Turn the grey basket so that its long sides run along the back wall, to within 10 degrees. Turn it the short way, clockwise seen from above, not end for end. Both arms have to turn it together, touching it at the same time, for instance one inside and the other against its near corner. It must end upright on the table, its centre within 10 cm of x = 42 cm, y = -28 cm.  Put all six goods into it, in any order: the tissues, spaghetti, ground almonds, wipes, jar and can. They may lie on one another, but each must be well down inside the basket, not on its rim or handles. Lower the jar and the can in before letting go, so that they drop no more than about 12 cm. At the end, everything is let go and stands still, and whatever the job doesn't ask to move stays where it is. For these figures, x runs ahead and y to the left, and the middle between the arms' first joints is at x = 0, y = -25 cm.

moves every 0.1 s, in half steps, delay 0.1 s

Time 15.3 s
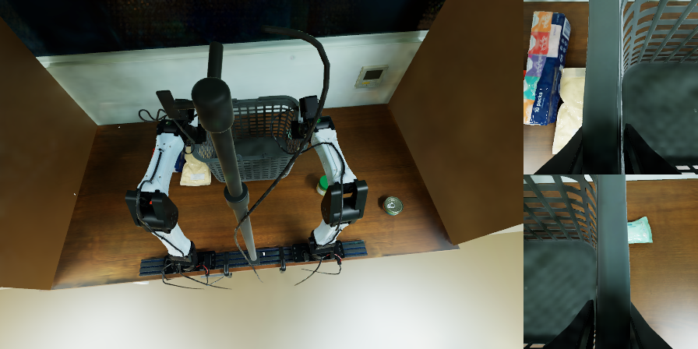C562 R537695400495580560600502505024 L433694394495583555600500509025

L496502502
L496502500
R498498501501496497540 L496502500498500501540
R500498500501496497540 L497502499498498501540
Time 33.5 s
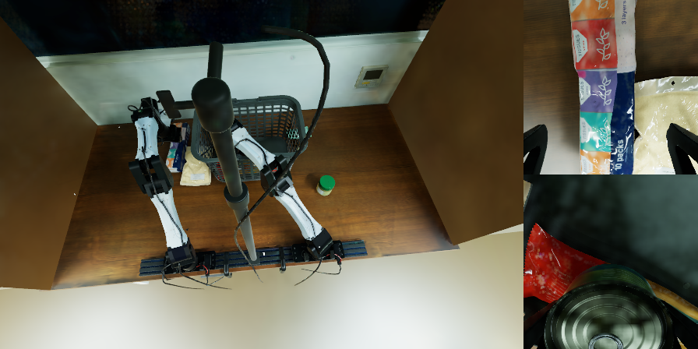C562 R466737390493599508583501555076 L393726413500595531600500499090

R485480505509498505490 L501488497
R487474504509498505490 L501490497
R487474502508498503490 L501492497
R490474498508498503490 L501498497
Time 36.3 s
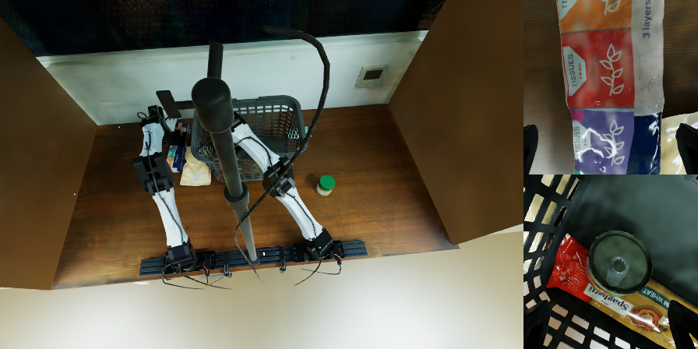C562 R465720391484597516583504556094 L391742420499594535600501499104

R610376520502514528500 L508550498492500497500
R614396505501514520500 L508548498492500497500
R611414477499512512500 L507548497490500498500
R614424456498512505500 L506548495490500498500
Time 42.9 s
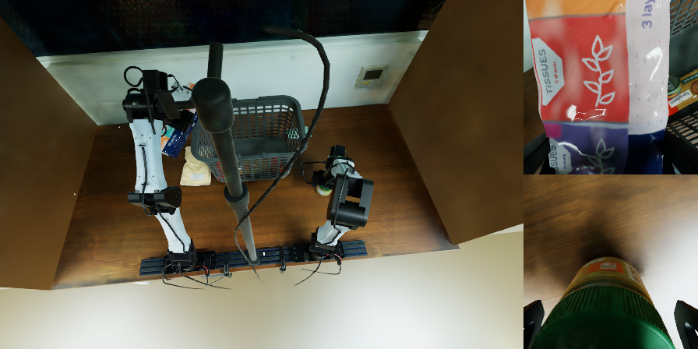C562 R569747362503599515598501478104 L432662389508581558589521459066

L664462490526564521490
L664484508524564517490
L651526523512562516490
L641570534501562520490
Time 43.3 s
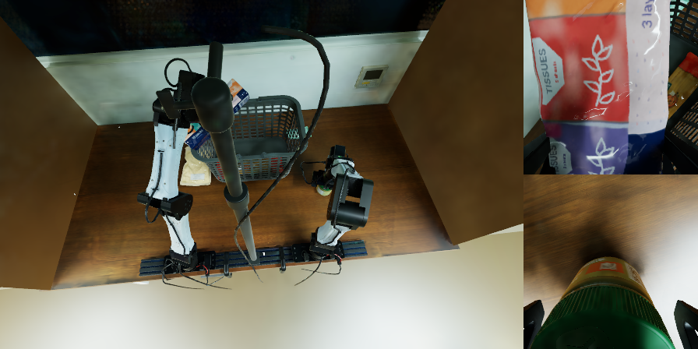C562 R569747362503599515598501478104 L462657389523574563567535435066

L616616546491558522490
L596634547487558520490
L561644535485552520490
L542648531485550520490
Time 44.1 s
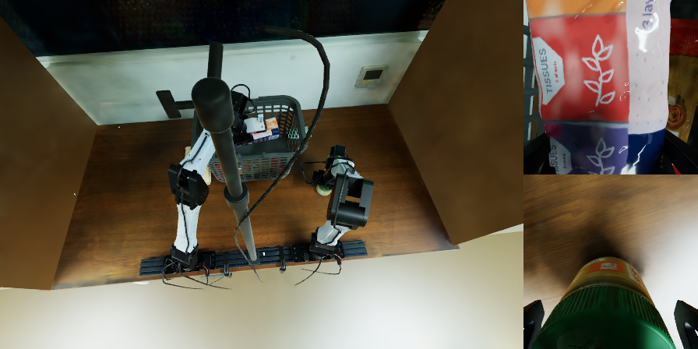C562 R569747362503599515598501478104 L483707403528588538521533408066

L495630522503524510490
L497610521507518505490
L499572521509512500490
L499548516508506498490
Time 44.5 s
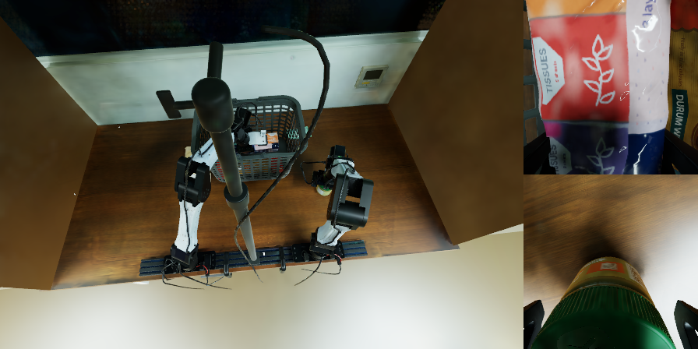C562 R569747362503599515598501478104 L484729408528588538509537408065

L497536508
L496526502499502498490
L497518499
L496512497
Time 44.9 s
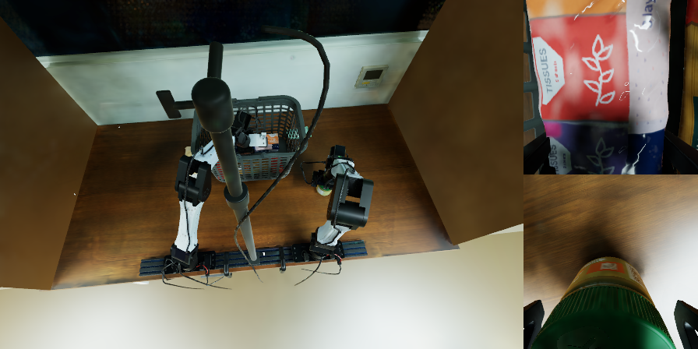C562 R569747362503599515598501478104 L485733410528586542508542409065

L496506497
L496506497
L496504497
L497504499
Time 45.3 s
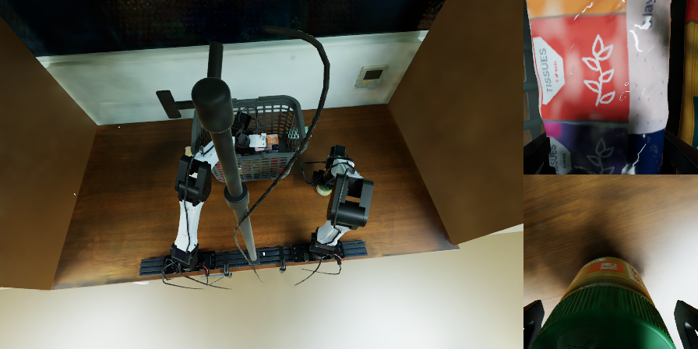C562 R569747362503599515598501478104 L484734410528586542507541409065

hold
hold
L504498498
L504498498
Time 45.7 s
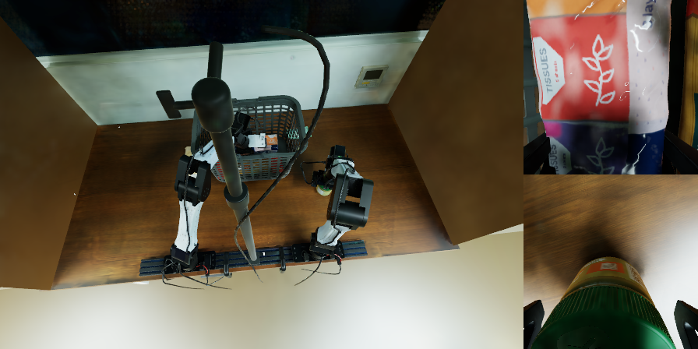C562 R569747362503599515598501478104 L484734410529587541508541409065

L504498498
hold
hold
R500500500500500500460 L502498499499500498520
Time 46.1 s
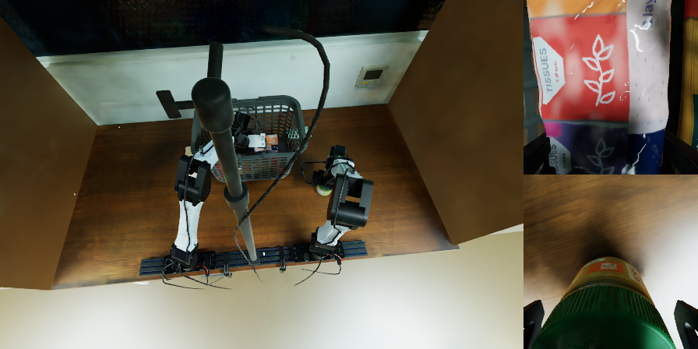C562 R569747362503599515598501478104 L484734410529587541508540409065

R500498500500500500460 L502498499500500500520
R500500500500500500472 L501488502502500499513
R502500499499500498489 L500480504
R502500499501500497490 L497444504507498497500
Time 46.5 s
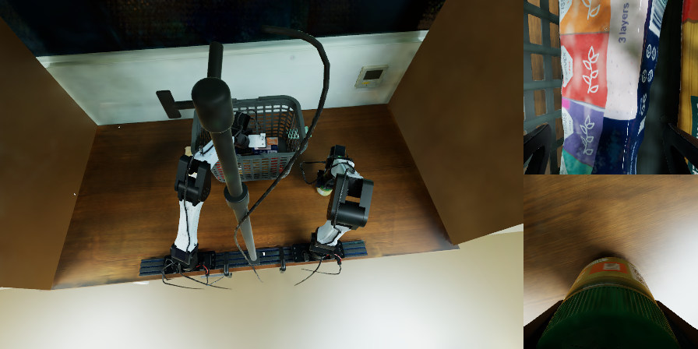C562 R569747362502599515598501478068 L484734410530587540507540409084

R502498499501500497490 L494406505512498492500
R505478511505500497490 L478352504513492485500
R507456523512500497490 L463300502516486479500
R508408536518498496490 L442268504519478471500
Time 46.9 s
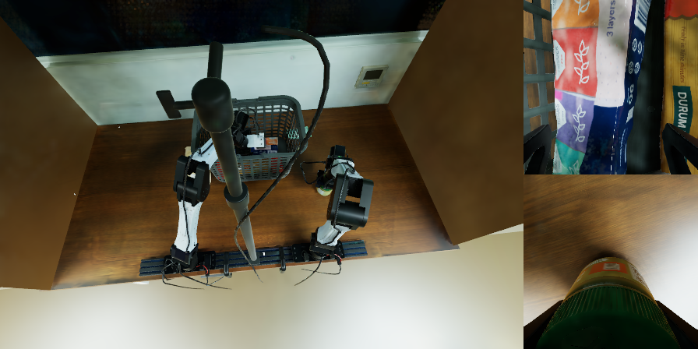C562 R569747362502599515598501478068 L482729407530588536508535407084

R510358548523498493490 L428266499517472467500
R511310555530496492490 L412288493511466463500
R509288551531494491490 L403310492508462461500
R500286533528490493490 L393328490506458457500
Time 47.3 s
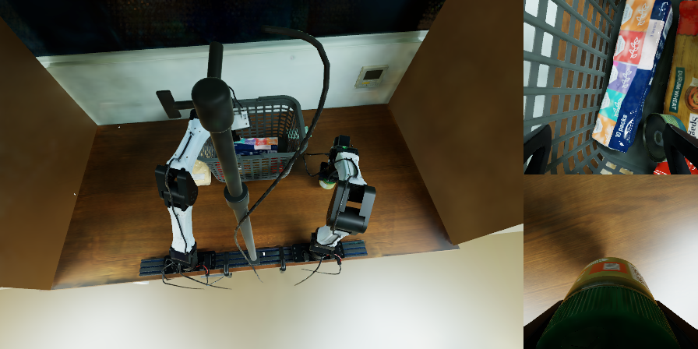C562 R569730365503598517598501478068 L469699407536582544527536411084

R494290525528488493490 L385336487504456454500
R483292519530486494490 L371354487502452453500
R473292518535486494490 L360372486499448452500
R457300516538484495490 L349414486493444454500
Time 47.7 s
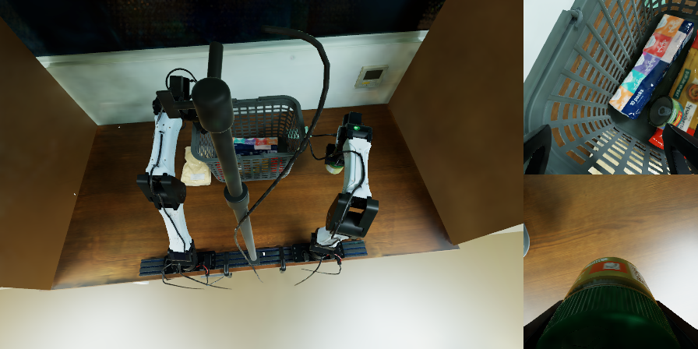C562 R569700367504597524598500482067 L446680407540576552556525421084

R445312515540484496490 L344452491485444456500
R425344523538484500490 L351512494475442461500
R410372530533486504490 L356550505470442466500
R387412546526488507490 L381600506458444474500
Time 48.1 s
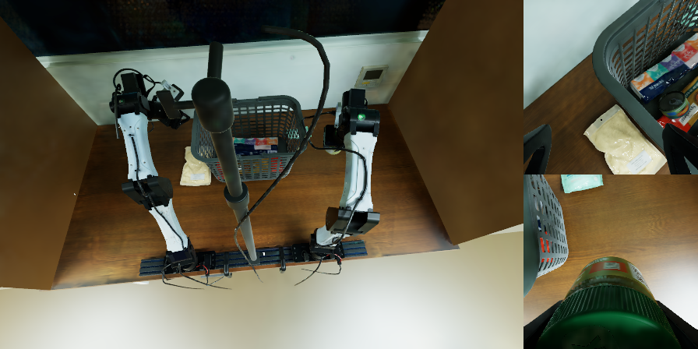C562 R559671370502590543600501493067 L418673405536572559582506443084

R371436556520490510490 L400634509449446478500
R357476563510490511490 L430660512447448486500
R353502564503492510490 L446680513444448494500
R361540561491494509490 L467686514444448505500
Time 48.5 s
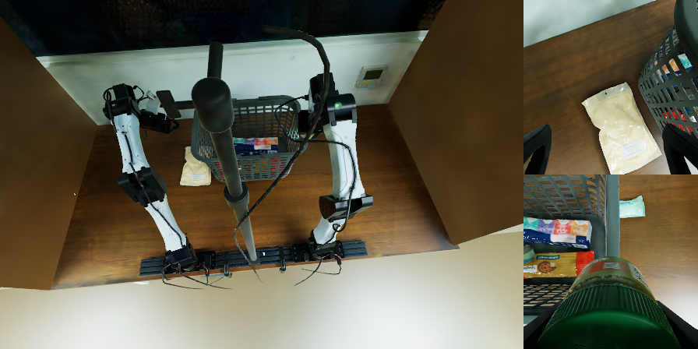C562 R535665381492587548600505506067 L403693407531581550593485467084

R370564558486496507490 L483686515445448511500
R393592550476498505490 L516672515453454518500
R405608543470498506490 L541658516459458524500
R428622535464498508490 L551620513471468523500
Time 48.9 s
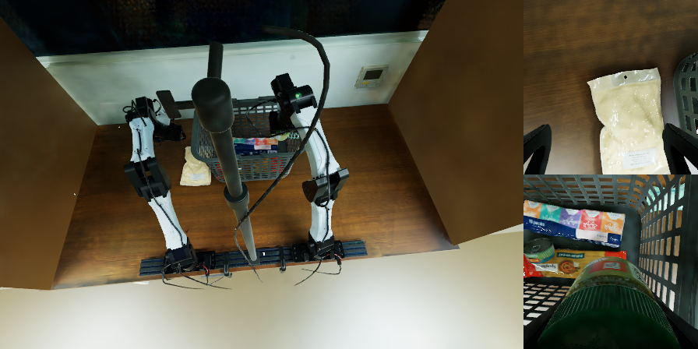C562 R515682390490594533599507511067 L403721410519592534598483491084

R440632527459498511490 L546588518482476522500
R459632520456498515490 L521552512493484517500
R476636518454500515490 L502530508498488514500
R496616506457502512490 L492520502496490511500
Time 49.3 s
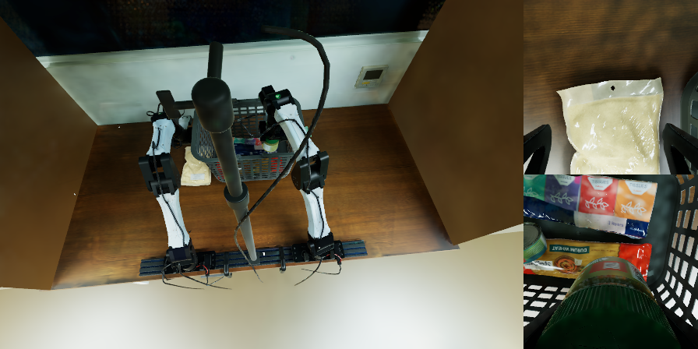C562 R506708394489599507599511509067 L413734414511595529599489499084

R516592497462502509490 L490512498495492509500
R514550491477500507490 L492508497497494508500
R506526490487500506490 L493508499497496508500
R498510492495498507490 L492510497497496508500
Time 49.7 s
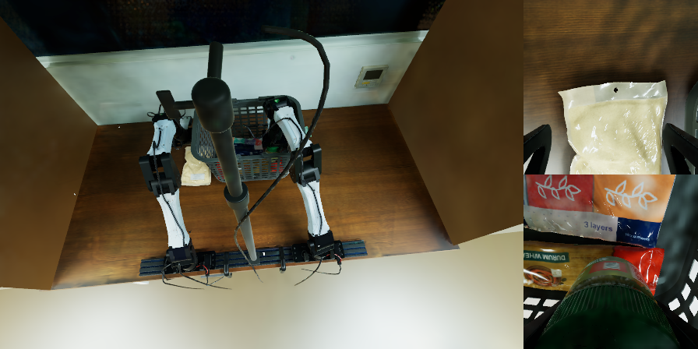C562 R509726395487598488599513504067 L413735414509595529599490501084

R495504498499498507490 L492508497497496508500
R495494507503498507490 L494508496496496506500
R497490504503498505490 L496508497
R498488501 L499506498
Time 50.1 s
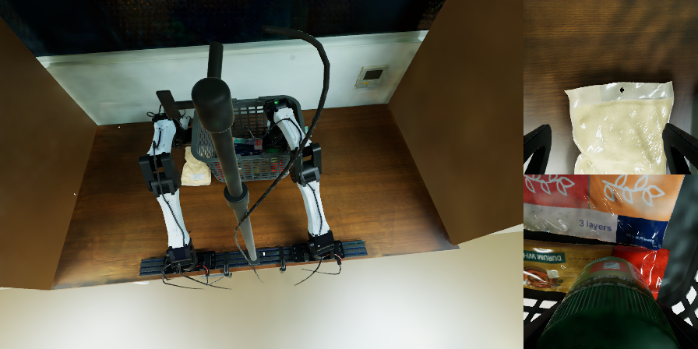C562 R508728394486598486599514504067 L411735414506596529600493503084

R498488501 L504506498
R498488501 L504504500
R498488501 L504502500
R500488500
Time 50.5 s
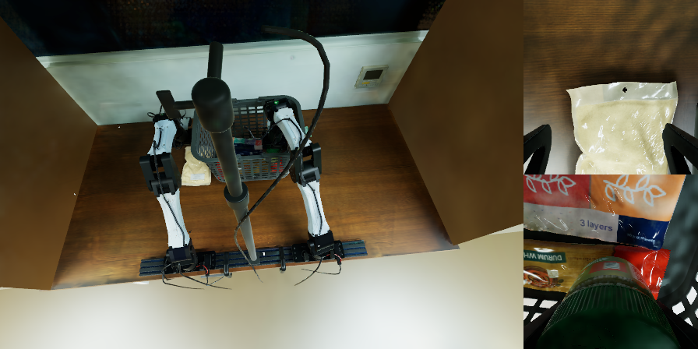C562 R508728394486598486599515504067 L411736414505596528600494504084

R501490502
R501490502 L501494502
R500490500 L501494502
R498490501 L501494502
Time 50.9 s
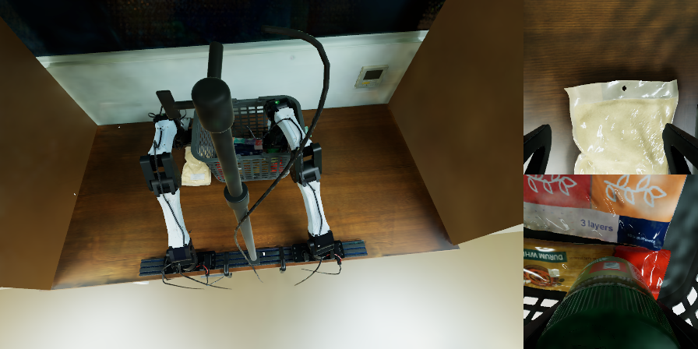C562 R508728394485598485599516505067 L411736413505596527600493504084

R498490501 L501494502
R500490500 L501496502
R498492501 L501494502
R498492501 L501496502
R500492500 L501496502
R500492500 L499496503
R500492500 L499496503
R500492500 L499496503
R500494500 L499496503
L499496503
L499496503
